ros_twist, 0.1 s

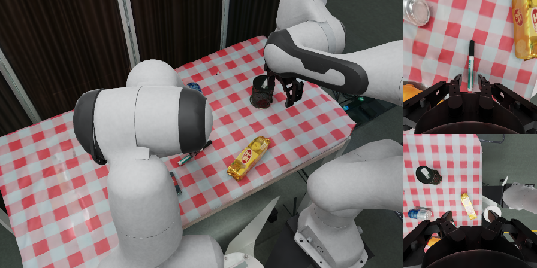R 319 -246 305, -4 -1 -100, -100 -2 4, 85. L 411 6 58, 4 -16 -99, -97 -25 0, 38. Camera -221 270 1114, 52 -26 -82, -44 -90 0

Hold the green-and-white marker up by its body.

right_twist: {linear: {x: 0.000, y: 0.000, z: 0.000}, angular: {x: 0.00, y: 0.00, z: 0.00}}
right_gripper: {position: 0.085}
left_twist: {linear: {x: -0.004, y: -0.012, z: -0.061}, angular: {x: 0.00, y: 0.00, z: 0.00}}
left_gripper: {position: 0.038}
